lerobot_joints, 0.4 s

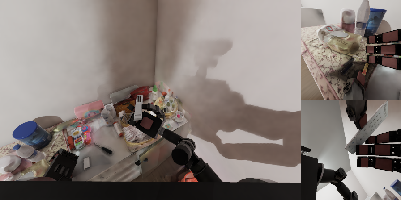R joints 117 -101 -126 -76 -135 -26 -66, 509 61 374, 76 23 60, -20 97 -12, 14, tips -23 91 163, -24 133 160, -38 117 105, -36 139 83. L joints 94 49 -8 -94 79 79 -75, 293 507 39, 29 -18 -94, -73 -68 -10, 57, tips -24 -98 158, -22 -156 168, -30 -177 144, -29 -195 116. Torso joints 26. Base. Camera 111 -2 862, 68 -1 -73, 0 -100 1
{"right_j1.pos": 117.0, "right_j2.pos": -100.9, "right_j3.pos": -125.9, "right_j4.pos": -76.0, "right_j5.pos": -135.1, "right_j6.pos": -26.1, "right_j7.pos": -65.5, "right_grip.pos": 12, "right_thumb_x.pos": -22.8, "right_thumb_y.pos": 91.2, "right_thumb_z.pos": 162.9, "right_index_x.pos": -23.7, "right_index_y.pos": 132.6, "right_index_z.pos": 160.3, "right_middle_x.pos": -37.5, "right_middle_y.pos": 117.4, "right_middle_z.pos": 105.2, "right_ring_x.pos": -35.9, "right_ring_y.pos": 139.4, "right_ring_z.pos": 83.4, "left_j1.pos": 94.5, "left_j2.pos": 48.7, "left_j3.pos": -7.6, "left_j4.pos": -93.8, "left_j5.pos": 79.4, "left_j6.pos": 79.3, "left_j7.pos": -75.3, "left_grip.pos": 47, "left_thumb_x.pos": -24.0, "left_thumb_y.pos": -97.9, "left_thumb_z.pos": 157.9, "left_index_x.pos": -21.6, "left_index_y.pos": -155.8, "left_index_z.pos": 168.4, "left_middle_x.pos": -30.5, "left_middle_y.pos": -177.0, "left_middle_z.pos": 144.1, "left_ring_x.pos": -28.7, "left_ring_y.pos": -194.7, "left_ring_z.pos": 115.7, "t1.pos": 26.3, "forward.pos": 0.0, "left.pos": 0.0, "turn_left.pos": 0.0}

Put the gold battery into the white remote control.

{"right_j1.pos": 117.0, "right_j2.pos": -100.9, "right_j3.pos": -125.9, "right_j4.pos": -76.0, "right_j5.pos": -135.1, "right_j6.pos": -26.1, "right_j7.pos": -65.5, "right_grip.pos": 10, "right_thumb_x.pos": -22.3, "right_thumb_y.pos": 91.4, "right_thumb_z.pos": 162.8, "right_index_x.pos": -24.0, "right_index_y.pos": 133.0, "right_index_z.pos": 160.6, "right_middle_x.pos": -37.9, "right_middle_y.pos": 117.3, "right_middle_z.pos": 105.1, "right_ring_x.pos": -35.9, "right_ring_y.pos": 138.8, "right_ring_z.pos": 82.9, "left_j1.pos": 94.0, "left_j2.pos": 48.6, "left_j3.pos": -7.5, "left_j4.pos": -93.3, "left_j5.pos": 79.5, "left_j6.pos": 78.7, "left_j7.pos": -75.7, "left_grip.pos": 47, "left_thumb_x.pos": -24.8, "left_thumb_y.pos": -97.5, "left_thumb_z.pos": 158.3, "left_index_x.pos": -21.6, "left_index_y.pos": -155.8, "left_index_z.pos": 168.4, "left_middle_x.pos": -30.5, "left_middle_y.pos": -177.0, "left_middle_z.pos": 144.1, "left_ring_x.pos": -28.1, "left_ring_y.pos": -196.2, "left_ring_z.pos": 116.7, "t1.pos": 26.3, "forward.pos": 0.0, "left.pos": 0.1, "turn_left.pos": 0.0}
